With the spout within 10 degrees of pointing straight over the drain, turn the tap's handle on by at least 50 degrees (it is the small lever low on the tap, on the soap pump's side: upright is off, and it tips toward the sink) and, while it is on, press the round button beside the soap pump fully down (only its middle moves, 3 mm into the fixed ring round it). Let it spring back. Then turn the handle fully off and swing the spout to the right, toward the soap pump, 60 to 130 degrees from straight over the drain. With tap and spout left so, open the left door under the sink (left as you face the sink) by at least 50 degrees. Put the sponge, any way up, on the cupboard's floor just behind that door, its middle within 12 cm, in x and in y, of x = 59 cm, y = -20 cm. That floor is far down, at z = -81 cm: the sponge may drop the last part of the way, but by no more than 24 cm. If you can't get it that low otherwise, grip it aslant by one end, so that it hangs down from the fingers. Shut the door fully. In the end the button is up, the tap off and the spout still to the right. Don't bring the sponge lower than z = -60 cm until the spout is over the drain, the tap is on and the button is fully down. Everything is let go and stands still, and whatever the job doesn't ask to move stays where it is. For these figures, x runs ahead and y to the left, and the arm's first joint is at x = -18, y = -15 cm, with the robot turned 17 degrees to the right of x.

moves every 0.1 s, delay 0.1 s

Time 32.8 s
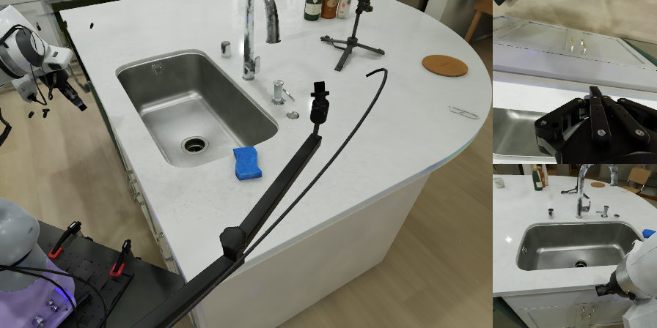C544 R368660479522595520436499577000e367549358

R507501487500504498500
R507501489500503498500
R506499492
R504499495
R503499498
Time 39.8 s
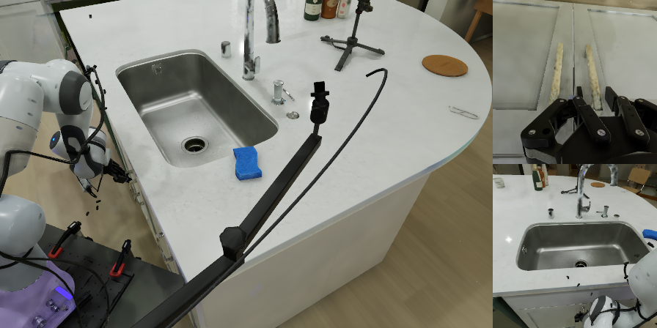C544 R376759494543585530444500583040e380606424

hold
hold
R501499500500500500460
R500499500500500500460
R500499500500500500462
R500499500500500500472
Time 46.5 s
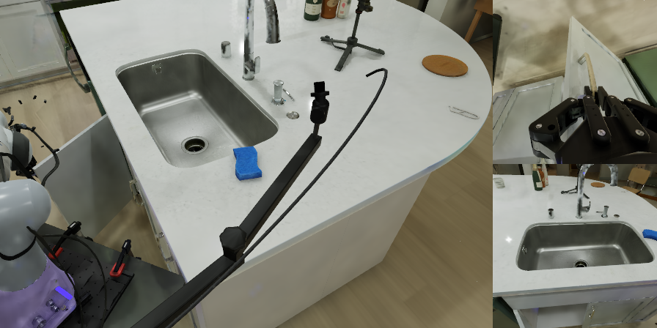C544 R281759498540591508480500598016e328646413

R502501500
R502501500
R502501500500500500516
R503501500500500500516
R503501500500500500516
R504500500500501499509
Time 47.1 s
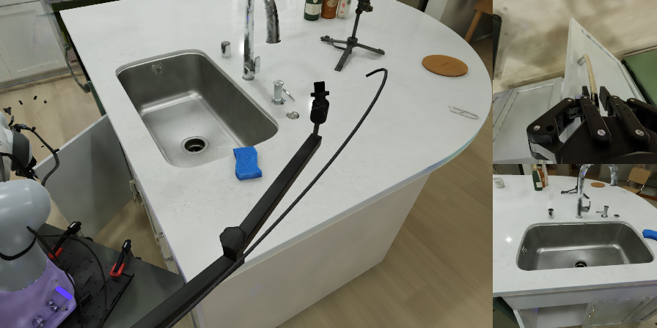C544 R281760498539592509479500598032e328647413

R503497500
R502495500
R502495500
R502495500
R501495500
R501495499
R501496499
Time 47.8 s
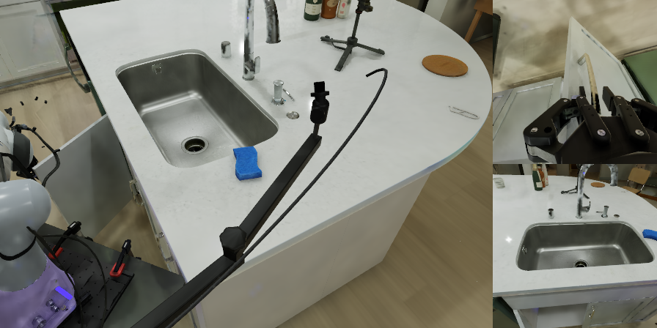C544 R282760498539592509479500598032e329646414

R495474497
R490451495
R492431491500499500540
R497419487499498501540
R520420483498496501540
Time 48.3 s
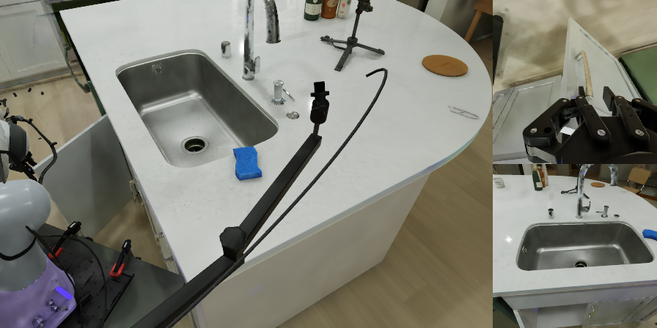C544 R277745499538592509479499598043e331634416

R541427477497494502540
R560438471496492503535
R551461472497493503526
R555467466497491503517
R555467464497489504507
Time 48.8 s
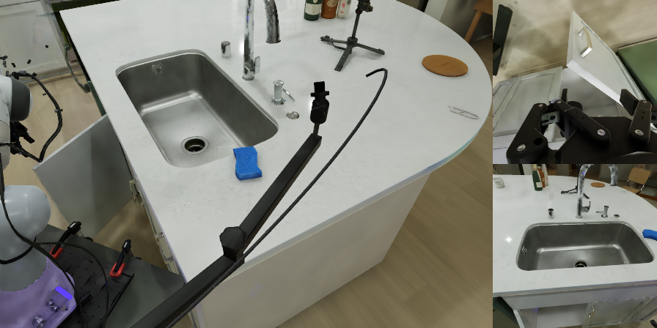C544 R292722497535593508476501597088e346605419

R557460466497488505500
R562451468498487506500e554419466
R565446469498487507500e552420457
R566445467498486507500
R565445466498486506500
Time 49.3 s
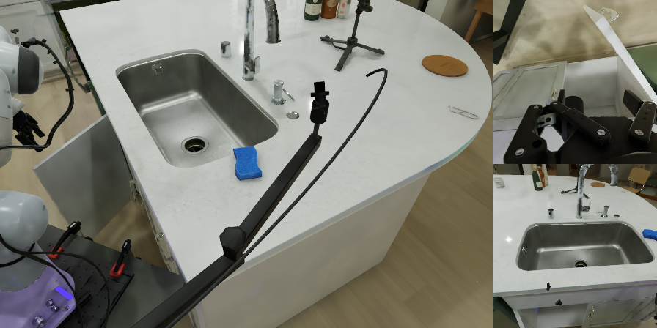C544 R313707490528596507465503594088e364582411

R564446466498486506500
R563447467499487506500
R562447468499487506500
R562447470499487506500
R562447471500487505500
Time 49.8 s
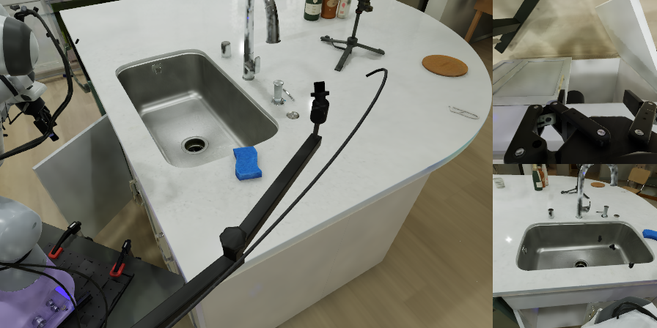C544 R336688482518598505454503589088e375563391

R562447472500487504500
R562448473501487504500
R563448474502487503500
R564448476502487502500
R565448476502487501500
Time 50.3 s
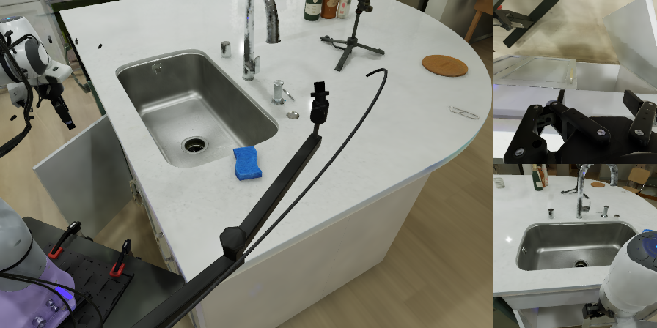C544 R355671475507600503444501583088e373552370

R548462481502490499500
R529477486501493498500
R512491491501495498500
R504499493500497499500
R502501496
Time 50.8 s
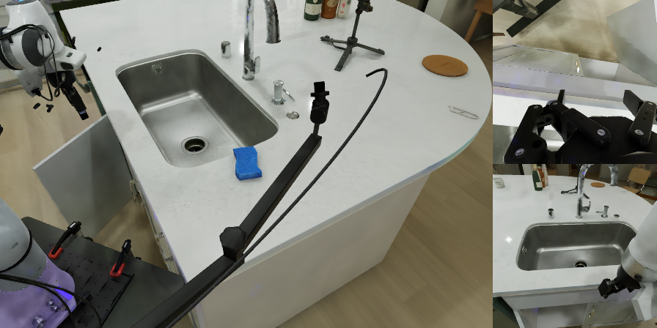C544 R369660470506600505438499578088e364549357

R503501497
R503499499
R503499499
R502498500
R502499500
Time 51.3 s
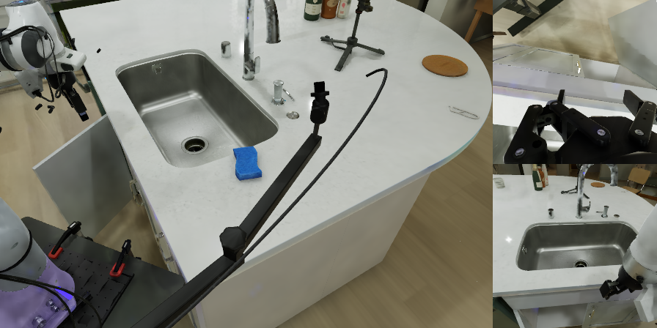C544 R369660469506600505436500577088e364549356

hold
hold
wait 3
R505501502500503501500e502500503
R522502504500511506500e508500507
R548504505500524512500e517500513
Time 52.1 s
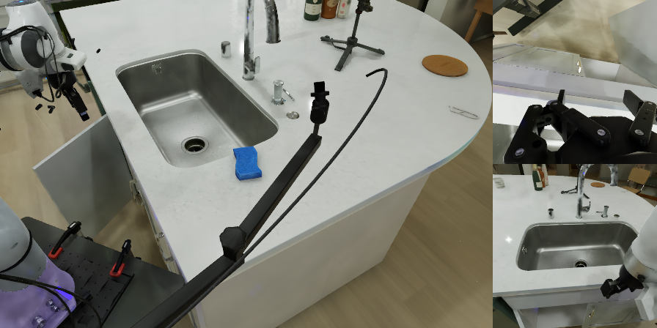C544 R371660469505600505438499579088e365549356

R578506505500538520500e529501519
R606509503500551527500e542502524
R629511498501561533500e555505527
R646511490504568538500e566507525
R604510493502550529500e553507521
